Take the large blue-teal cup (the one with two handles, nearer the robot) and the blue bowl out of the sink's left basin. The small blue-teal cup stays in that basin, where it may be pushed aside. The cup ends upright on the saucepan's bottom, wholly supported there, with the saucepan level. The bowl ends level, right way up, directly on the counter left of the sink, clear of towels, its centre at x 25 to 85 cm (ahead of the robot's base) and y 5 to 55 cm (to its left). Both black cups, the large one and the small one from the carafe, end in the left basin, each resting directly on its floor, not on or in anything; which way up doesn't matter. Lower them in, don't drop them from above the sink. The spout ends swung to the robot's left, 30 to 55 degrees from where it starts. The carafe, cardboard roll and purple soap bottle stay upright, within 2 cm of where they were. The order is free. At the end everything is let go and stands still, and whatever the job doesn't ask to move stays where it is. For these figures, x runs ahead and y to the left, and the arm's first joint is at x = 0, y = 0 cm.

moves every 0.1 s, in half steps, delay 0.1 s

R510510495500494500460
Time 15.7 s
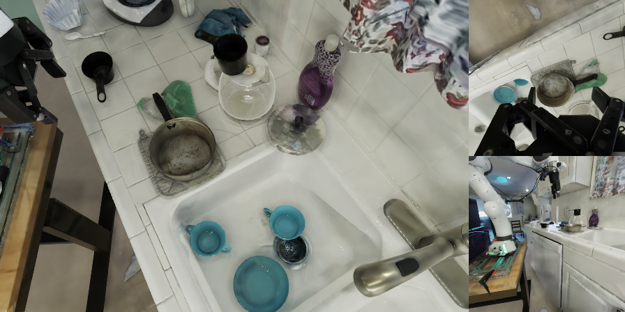C563 R425602329512599506490496599083e297540320

R517520491500488502460
R543546479498472504460
R564568467498458504468
R587590458498446506477
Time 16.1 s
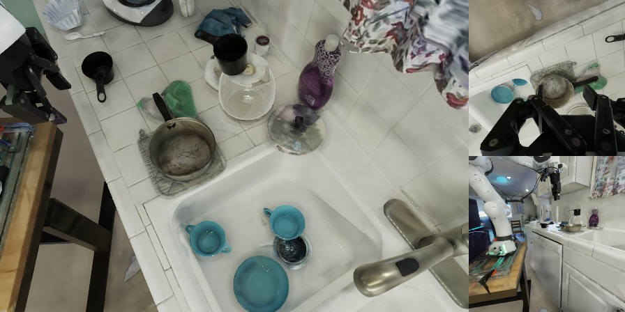C563 R427606328510599506483496598056e300539320

R603602452498438506487
R613604452499434508500
R617602453501432508500
R621600457503432508500
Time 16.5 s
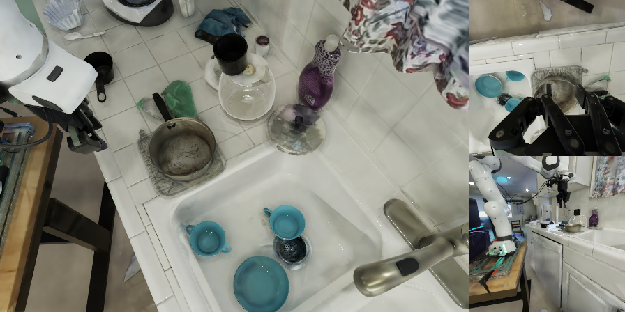C563 R438621320505600506455496589038e316538319

R623600457504430506500
R623600457506430506500
R623602455506430504500
R625602453506432504500
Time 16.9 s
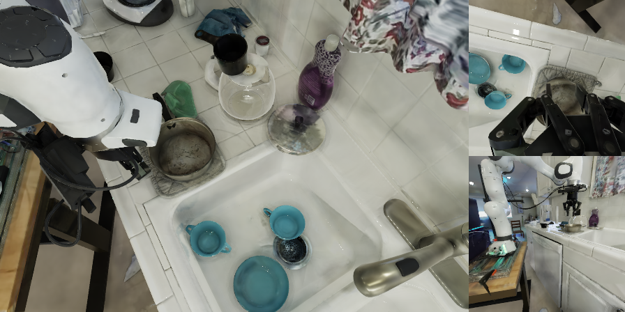C563 R452637314498600509428492569038e337541320

R627602449508432503500
R626604447508432503500
R625606447510432503500
R619608451512432505500
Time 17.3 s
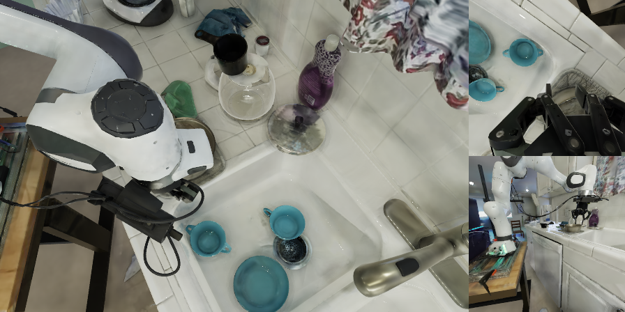C563 R467653307493599509410490542038e359550319

R617610457515434507500
R615614460517434507500
R616618462516436505500
R608626466516440503500
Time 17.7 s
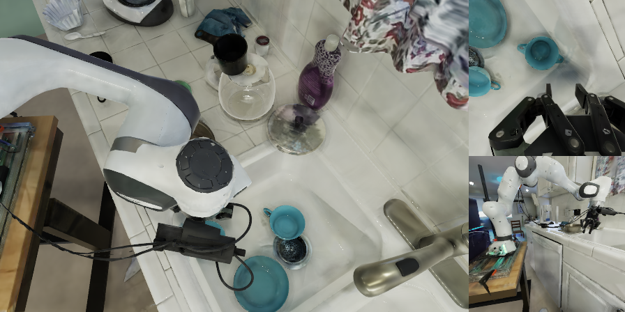C563 R480671300486598510402485510038e377567316

R598632469516444503500
R573626479512458501500
R551618486510470499500
R532588494506482500500
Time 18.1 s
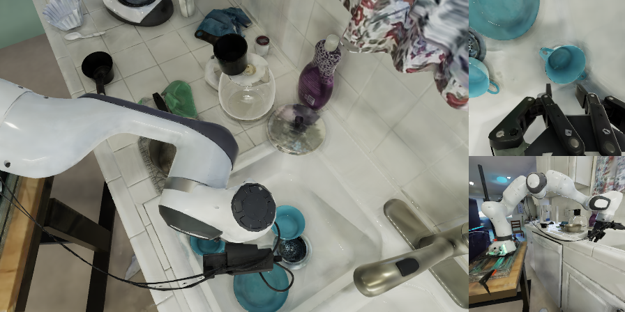C563 R490691296481597513403483485038e390588311

R520558499504488498500
R518522499502492498500
R518500497502496496500
R518490495
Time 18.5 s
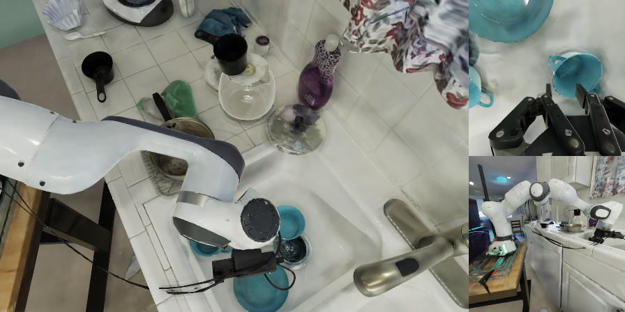C563 R491702297479597514404482480038e393598309

R514490495
R512492495
R510494495
R508496495
